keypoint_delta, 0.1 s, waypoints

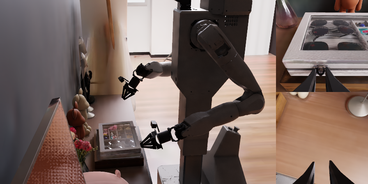R -89 741 1928, -57 79 -23, -36 1 93, 22. L 24 821 1457, -94 31 -14, -14 0 99, 14. Camera 900, 0 34 94, 100 0 0

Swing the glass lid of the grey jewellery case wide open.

R501501499501499498498499506 L498467500499498496497497506
